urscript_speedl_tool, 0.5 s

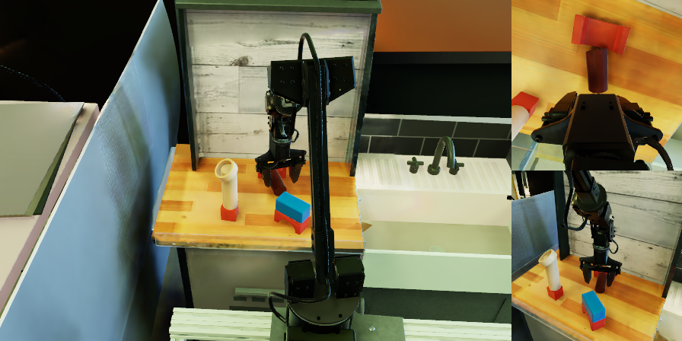R 48 671 758, 0 100 -1, 97 1 25, 46. Camera 723, 0 65 76, 100 0 0

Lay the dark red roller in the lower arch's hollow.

speedl(in_tool([0.000, 0.001, 0.064, 0.00, 0.01, -0.01]), a=5)
rq_move(50)
